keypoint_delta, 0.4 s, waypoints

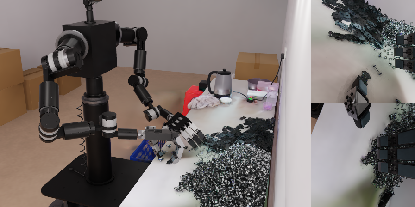R 52 791 1420, 0 99 -14, -80 8 59, 48, tips -109 -62 133, -112 -116 134, -89 -137 135, -65 -155 128. L 177 876 1717, 44 87 20, 83 -31 -47, 99, tips -103 51 141, -147 159 133, -122 180 133, -97 199 125. Camera 907, 0 34 94, 100 0 0

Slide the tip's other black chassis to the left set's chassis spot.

R500501502496500503503500497t500500500i500500500m500500500r500499500 L494499486500502498490501502t499500500i501499500m501499500r500500500
